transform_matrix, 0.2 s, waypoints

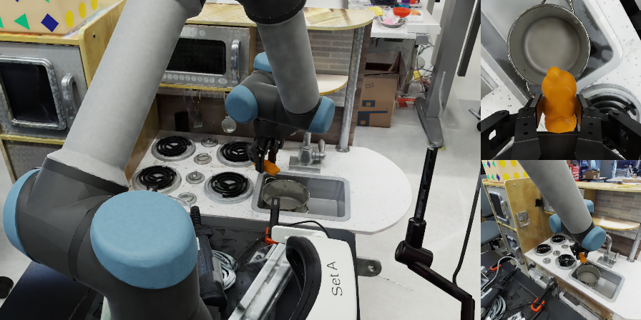R 638 -66 81, 6 1 -100, -82 57 -4, 37. Camera -378 -181 786, 81 15 -56, 18 -98 0
matrix: -0.565 -0.823 0.058 0.638 -0.824 0.566 0.014 -0.066 -0.044 -0.040 -0.998 0.081; gripper: 0.037

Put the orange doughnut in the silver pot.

matrix: -0.640 -0.766 0.050 0.634 -0.766 0.642 0.023 -0.099 -0.050 -0.023 -0.998 0.083; gripper: 0.000
